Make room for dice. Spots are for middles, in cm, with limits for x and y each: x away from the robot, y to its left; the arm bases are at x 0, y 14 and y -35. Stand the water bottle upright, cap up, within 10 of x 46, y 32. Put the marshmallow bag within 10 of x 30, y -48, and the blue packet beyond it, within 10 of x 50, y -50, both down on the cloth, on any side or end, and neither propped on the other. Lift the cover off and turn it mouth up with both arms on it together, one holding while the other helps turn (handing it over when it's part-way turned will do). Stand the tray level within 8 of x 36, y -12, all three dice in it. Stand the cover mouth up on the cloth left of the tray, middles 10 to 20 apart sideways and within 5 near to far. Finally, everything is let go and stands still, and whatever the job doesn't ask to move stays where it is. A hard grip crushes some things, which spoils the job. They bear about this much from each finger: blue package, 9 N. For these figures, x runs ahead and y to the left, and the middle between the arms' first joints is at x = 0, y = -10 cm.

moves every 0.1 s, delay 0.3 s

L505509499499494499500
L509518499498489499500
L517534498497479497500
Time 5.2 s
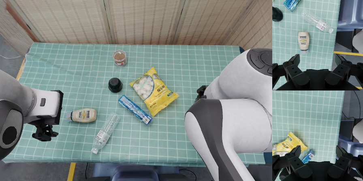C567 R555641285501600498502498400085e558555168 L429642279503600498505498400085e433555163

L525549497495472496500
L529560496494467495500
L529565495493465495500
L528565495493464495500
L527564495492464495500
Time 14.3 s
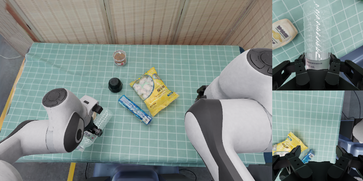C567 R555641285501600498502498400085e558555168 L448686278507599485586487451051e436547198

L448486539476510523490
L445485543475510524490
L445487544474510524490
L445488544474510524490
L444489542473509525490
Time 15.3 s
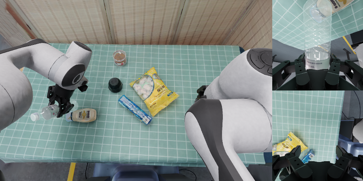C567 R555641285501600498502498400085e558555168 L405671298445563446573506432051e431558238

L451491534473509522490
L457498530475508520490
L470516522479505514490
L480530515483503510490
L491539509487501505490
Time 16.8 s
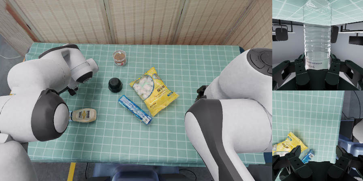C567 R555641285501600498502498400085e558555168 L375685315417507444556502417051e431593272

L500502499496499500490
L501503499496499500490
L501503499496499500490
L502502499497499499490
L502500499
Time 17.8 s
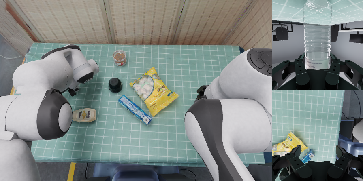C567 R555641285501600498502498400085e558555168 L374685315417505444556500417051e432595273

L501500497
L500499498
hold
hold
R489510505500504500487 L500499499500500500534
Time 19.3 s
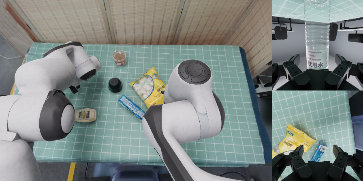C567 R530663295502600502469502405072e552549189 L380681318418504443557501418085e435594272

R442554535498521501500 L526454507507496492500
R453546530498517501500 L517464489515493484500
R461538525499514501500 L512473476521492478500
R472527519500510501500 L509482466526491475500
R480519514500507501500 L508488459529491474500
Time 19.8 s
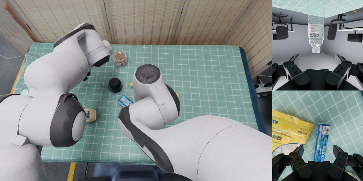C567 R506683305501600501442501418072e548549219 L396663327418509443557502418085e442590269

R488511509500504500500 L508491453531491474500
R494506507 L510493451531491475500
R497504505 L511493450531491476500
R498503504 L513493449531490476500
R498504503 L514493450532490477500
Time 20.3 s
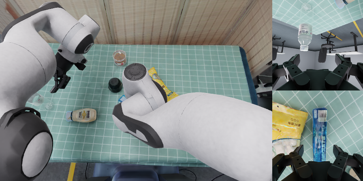C567 R498691309499600499434499425072e546554233 L402654319436551442569505428085e435568251

R498504503 L514492451532489477500
R498504502 L514491452531489477500
R499503502 L513491452531489476500
R500502501 L511492457528491478500
L509493460526492480500
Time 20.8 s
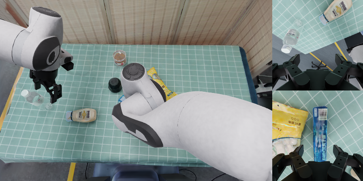C567 R497691310500600500433500425072e546554234 L408648305465586462580506440085e432550218

L507496468522494485500
L506498474518495488500
L504501482513497492500
L503503488510498494500
L501505494506498497500
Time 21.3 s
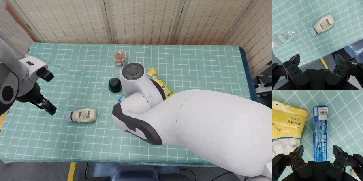C567 R497692310500600499433500426072e546555235 L413643292494599489587500451085e433548185

L500506498504499499500
L500506500503499500500
L499505501
L499505501
L499505501
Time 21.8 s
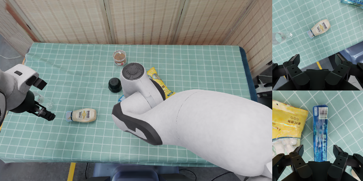C567 R497692310500600499433500426072e546555235 L415642288500600498588498453085e434551174

L499504500
L499503499
L499501498
L499499499
L500498499
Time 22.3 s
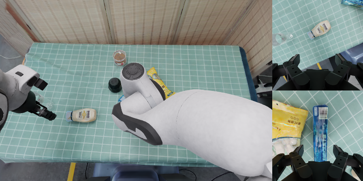C567 R497692310500600499433500426072e546555235 L415643288501600499588499453085e434551174

hold
hold
hold
hold
hold
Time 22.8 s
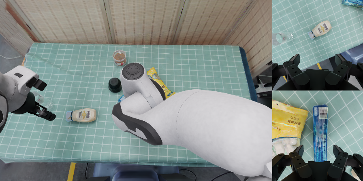C567 R497692310500600499433500426072e546555235 L414643288500600500589500454085e434551173

hold
R501514496501498500500
R501529492
R501534491500497500500
R500543493
R498549499
R497546503
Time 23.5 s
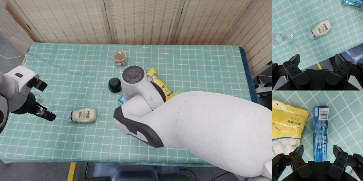C567 R497694309501600501435501424072e545555236 L415643288500600500589500454085e435551173

R497542505
R497530506
R497519508
R496511509
R497507510
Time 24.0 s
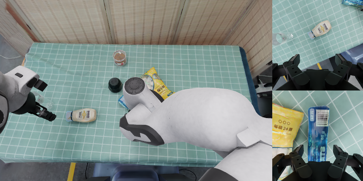C567 R498707306500600501437501423072e544559243 L415643288500600500589500454085e435551173

R497507508
R498507504
R500506501499501500472
R500503499499501500472
R501500499499500500473
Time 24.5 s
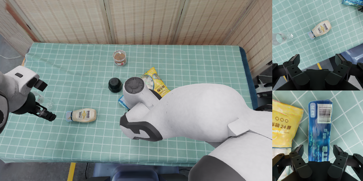C567 R497709308500600501436501423072e543561247 L415643288500600500589500454085e435551173

R501497499500500500488
R501496499
R501496499
R501496499
R501496499
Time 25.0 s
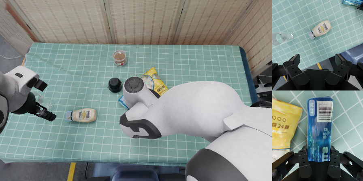C567 R497711308500600500435500424044e543562248 L415643288500600500589500454085e435551173

R501478499
R501459499
R501442499
R501431498
R503427497
R503429495
R503451493
R503473493
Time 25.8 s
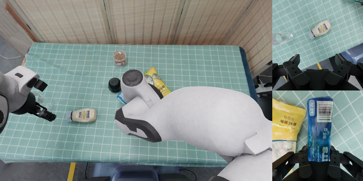C567 R496698310500600500434500425044e545557239 L415643288500600500589500454085e435551173

R502491493
R502502493498499502500
R501505493498499502500
R500504494498498502500
R499502496
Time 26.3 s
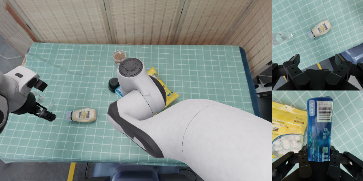C567 R497681310502600502434503425044e546551226 L415643288500600500589500454085e435551173

R499501498
hold
hold
hold
R514499505501497501500
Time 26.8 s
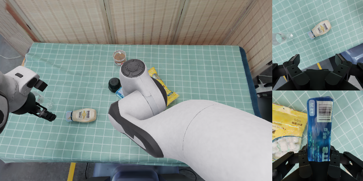C567 R497683308501600500436500424044e546551226 L415643288500600500589500454085e435551173

R530499510501495500500
R556499517500490500500
R577498522500487500500
R590497526501485500500
R594496526501484499500
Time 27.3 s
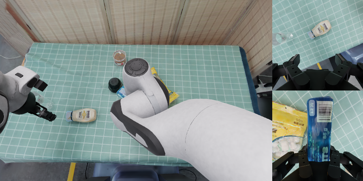C567 R501683310500600499439499421044e547551226 L415643288500600500589500454085e435551173

R591496524501483499500
R587496523501483499500
R584496525501483499500
R583496528501483499500
R584498531500482500500
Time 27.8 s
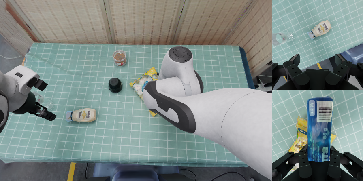C567 R534683320499600499457499410044e553551228 L415643288500600500589500454085e435551173

R585502532499482500500
R586505533498482500500
R587507534497483500500
R582512533497484499500
R577516532497485499500
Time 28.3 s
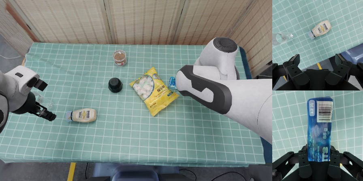C567 R567681329500600502479502402044e561552231 L415643288500600500589500454085e435551173

R553537525497489499500
R532556517497493499500
R513567511497496499500
R504570509498497499500
R503559508498498498500
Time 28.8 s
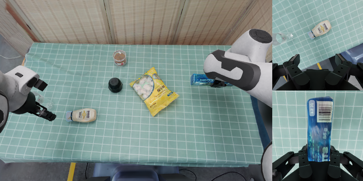C567 R595685339499600502497502400044e570558242 L415643288500600500589500454085e435551173

R505546508498498497500
R506530508499498497500
R507519508499498496500
R508509507499498496500
R508505506499498496500
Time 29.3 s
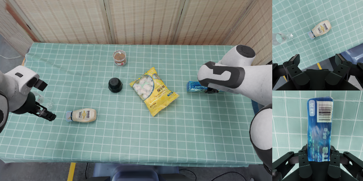C567 R596707339497600501498501400044e575567254 L415643288500600500589500454085e435551173

R508503505499498496500
R508503504499498496500
R507504504499498496500
R507504504499498496500
R506504504499499497500
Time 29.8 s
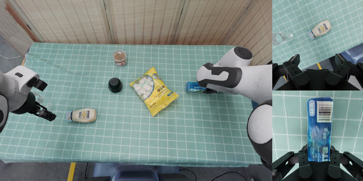C567 R596710340497600501498501400044e576570256 L415643288500600500589500454085e435551173

R503504503
R502503502
hold
hold
hold
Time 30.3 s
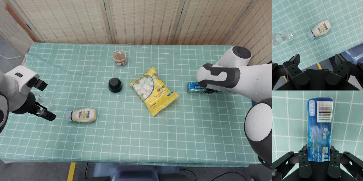C567 R597710341500600500501500400044e575570257 L415643288500600500589500454085e435551173

R499498499
R499499499
R499499499
R499499499
R499499499
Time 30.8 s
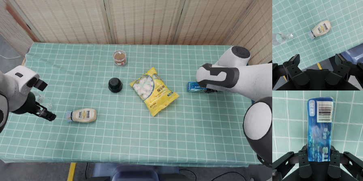C567 R598711342500600500500500400044e575571257 L415643288500600500589500454085e435551173

R499499499
R499499499
R499499499
R499499499
R499499499
R499499499
R499499498
R499499498
R500499499500500500528
R500498499500500500528
R500498499500500500527
R500498499500500500515
R499487499
R499477498
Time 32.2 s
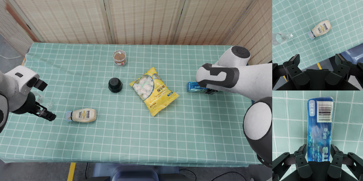C567 R598711342500600500500500400063e575571257 L415643288500600500589500454085e435551173

R497460498499501501500
R495448498498502501500
R484453498494509504506
R473464498490516507506
R462480499486522511506
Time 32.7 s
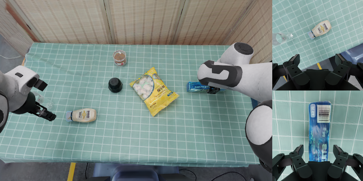C567 R598705342500600499499499400072e574568255 L415643288500600500589500454085e435551173

R455493502484526513500
R452501505482528515500
R453505508482529515500
R454507510482529516500
R454508511482529516500
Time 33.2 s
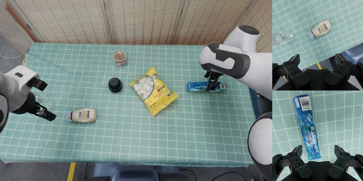C567 R588690337491598483477481404078e571564250 L415643288500600500589500454085e435551173

R454507512482529516500
R453505512481529516500
R452504512481529516500
R452502512482529516500
R456502512484527514500
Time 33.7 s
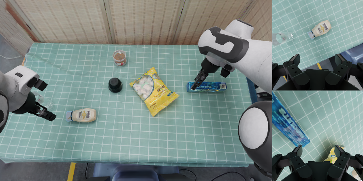C567 R571689335468588466450454427078e571569256 L415643288500600500589500454085e435551173

R460502511486524514500
R467502511489520512500
R473501511491517511500
R480501511494513509500
R485501511496510508500
